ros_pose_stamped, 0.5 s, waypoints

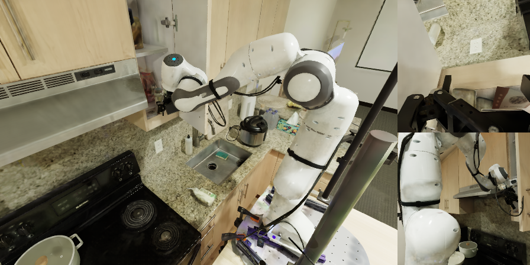R 630 23 695, 44 -28 -85, 37 92 -10, 85. Camera -44 597 1150, 54 -63 -56, -76 -65 0
pose: {position: {x: 0.6301, y: 0.0227, z: 0.6950}, orientation: {x: 0.171, y: 0.948, z: -0.100, w: 0.250}}
gripper: {position: 0.0848}

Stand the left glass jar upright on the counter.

pose: {position: {x: 0.6829, y: 0.0011, z: 0.8221}, orientation: {x: 0.253, y: 0.906, z: -0.094, w: 0.327}}
gripper: {position: 0.0720}
